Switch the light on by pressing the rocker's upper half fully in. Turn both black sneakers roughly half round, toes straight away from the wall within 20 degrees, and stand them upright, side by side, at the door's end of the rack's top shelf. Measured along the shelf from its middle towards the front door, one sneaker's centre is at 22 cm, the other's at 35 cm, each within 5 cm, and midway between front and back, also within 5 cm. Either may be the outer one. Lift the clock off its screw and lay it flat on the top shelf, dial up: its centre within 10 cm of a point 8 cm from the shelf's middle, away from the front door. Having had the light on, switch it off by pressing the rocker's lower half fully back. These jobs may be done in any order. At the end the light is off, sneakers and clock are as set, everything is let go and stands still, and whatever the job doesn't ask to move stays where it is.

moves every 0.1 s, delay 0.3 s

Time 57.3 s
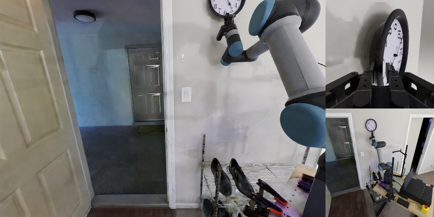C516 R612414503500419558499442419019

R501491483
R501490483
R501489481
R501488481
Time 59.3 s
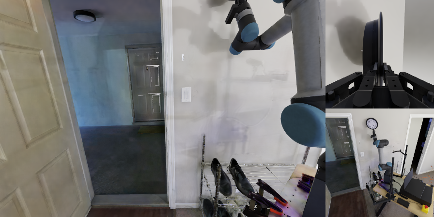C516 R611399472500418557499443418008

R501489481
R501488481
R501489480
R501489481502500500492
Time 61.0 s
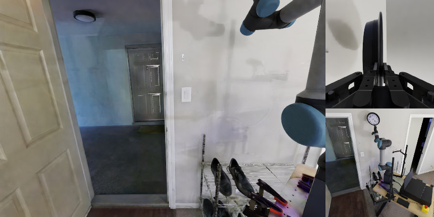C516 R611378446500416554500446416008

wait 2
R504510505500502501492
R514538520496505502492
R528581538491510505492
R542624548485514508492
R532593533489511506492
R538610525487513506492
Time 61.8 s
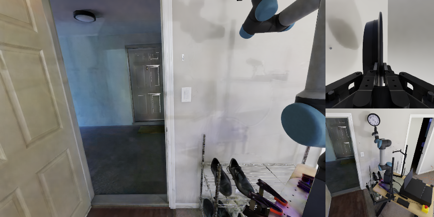C516 R615389451505418557496443418008

R545632512484517507492
R540619510485515507492
R540618491484516506492
R542623473482518506491
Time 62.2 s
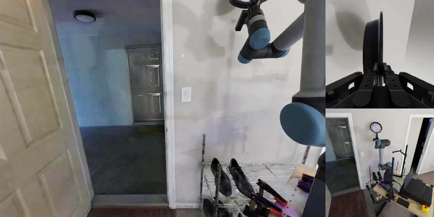C516 R630432461523430567489430430008

R537610474483516505492
R532593462484516505491
R530584451483516504491
R535599434479520505492
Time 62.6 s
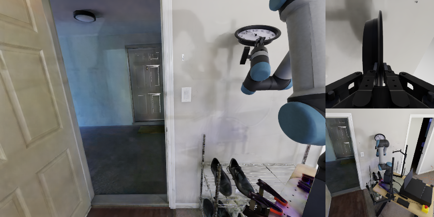C516 R644476454544448573482415450009

R526568443484516503492
R515540462490510502492
R507518483495504501492
R502505496
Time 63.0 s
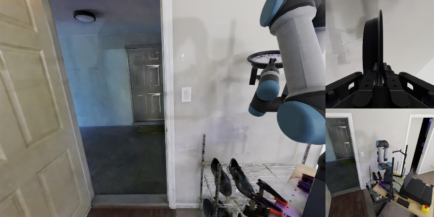C516 R654503435560465571479406471009

R500503500
R500503500
R500502500
hold
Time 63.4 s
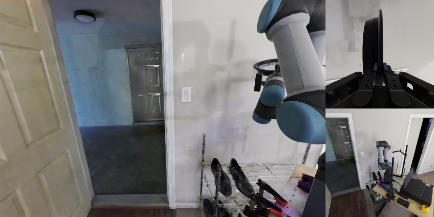C516 R655507430563468571479405476009

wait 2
R502504503499501501492
R508514512498501503492
R517528525495502507492
R528545538493503511492
R537560546492505514492
R546576551491508517492
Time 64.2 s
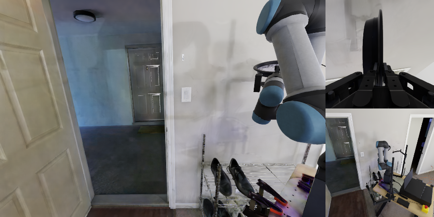C516 R658512434565472571482404479008

R553589551490510520492
R559602547489513522492
R563614540489515523492
R565623530489517522492
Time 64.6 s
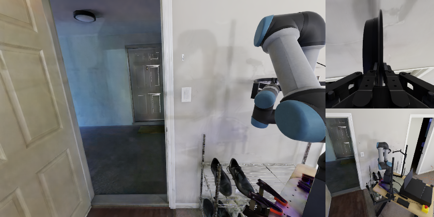C516 R673537451574494567501400491009

R566628519490519522492
R564630507490521521492
R559630495490523520492
R553626484490523518492
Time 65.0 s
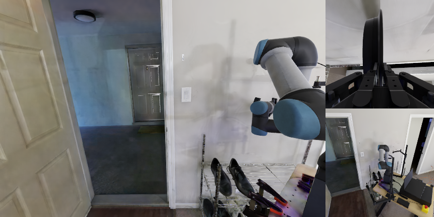C516 R696580463583525549528404501009

R546619475491523515492
R539610470492522513492
R532598467493520510492
R525584466493518509492
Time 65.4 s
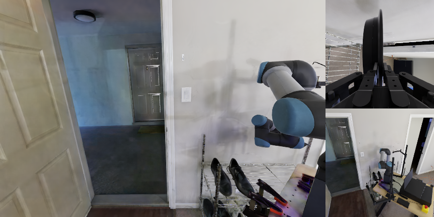C516 R716626459584550521551414501009

R518567469494515506492
R512549475496511504492
R508530484498507502492
R504513492499503501492
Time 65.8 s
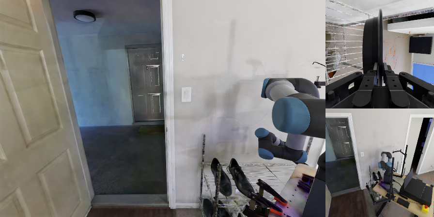C516 R725658447580560497560420495008

R502503498
hold
hold
hold
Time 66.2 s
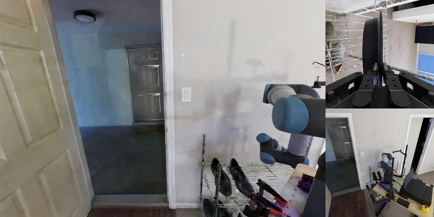C516 R727665443578562492561421493009

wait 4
R494510504
R480534513
R460564524500501501492
R442586528
R434590523
R439580514500499500490
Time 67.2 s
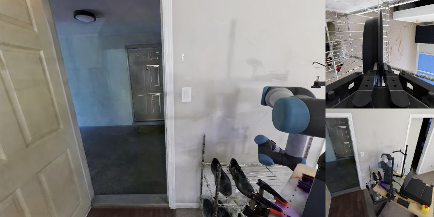C516 R723672446578562491561421493009

R456555506500499500487
R478527502500499500485
R492508500499499500484
R497502500499499500484
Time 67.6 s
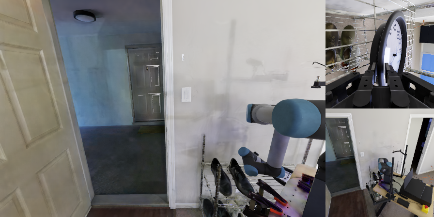C516 R703701454578562491561421492015

R497502500500500500484
R497502500
R498502500
R498501499
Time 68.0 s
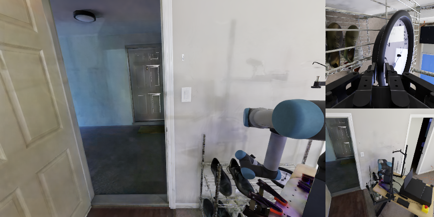C516 R700705454579561491561421493016

hold
hold
hold
hold
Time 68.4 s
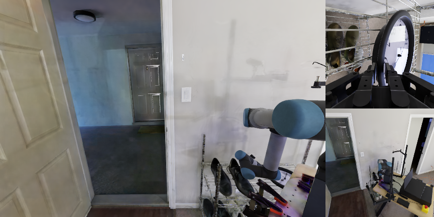C516 R699706454578561491561421493016

R500500501500500500529
R500500501500500500529
R500500501500500500529
R500500500500500500524
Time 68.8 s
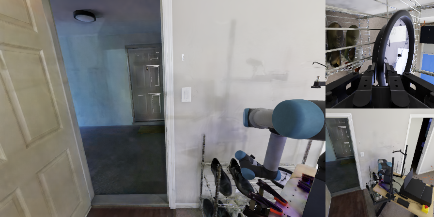C516 R699706454578562491561421493016

R500499500500500500512
hold
hold
hold
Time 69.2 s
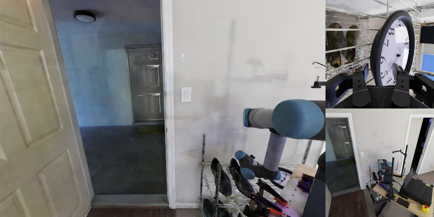C516 R699706454578562491561421493045

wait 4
R493493502
R485487502
R477481503
R475479503
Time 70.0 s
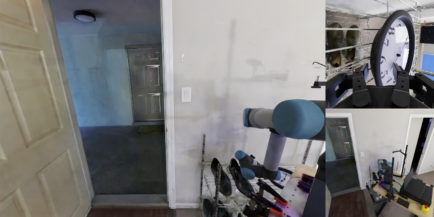C516 R699705454578562491561421493045

R477469503
R481459502
R488448501
R492443501
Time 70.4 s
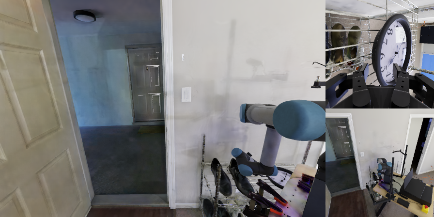C516 R690698455578562491561421493045

R497461501
R499482501
hold
hold
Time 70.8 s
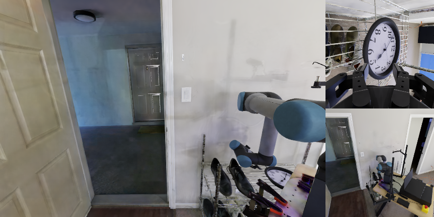C516 R686679455578562491561421493045

hold
hold
hold
hold
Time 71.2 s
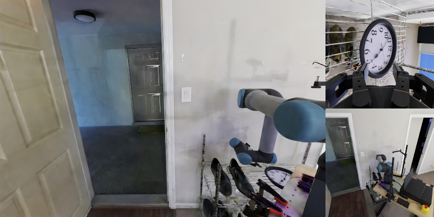C516 R686679456578562491561421493045

hold
hold
hold
hold
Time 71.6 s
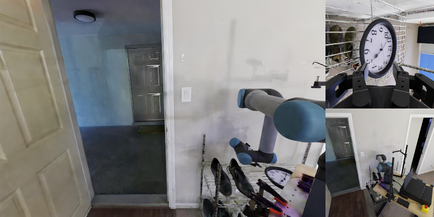C516 R686679456578562491561421493045

hold
hold
hold
hold
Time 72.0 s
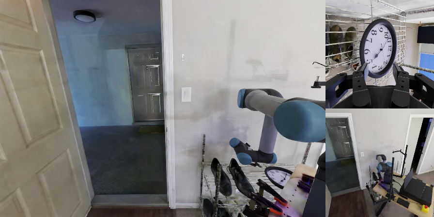C516 R686679456578562491561421493045

done
